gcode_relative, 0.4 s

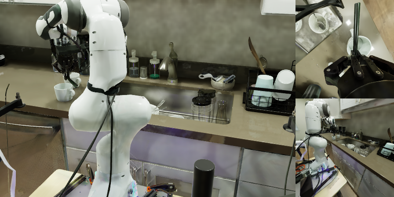R 443 451 114, 1 2 -100, -80 60 1, 11. Camera -741 -364 604, 87 28 -40, 31 -95 0

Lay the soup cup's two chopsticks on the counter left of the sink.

G91 G1 X-22.4 Y53.4 Z-1.1 A0.0 B0.1 C6.1 S0.4
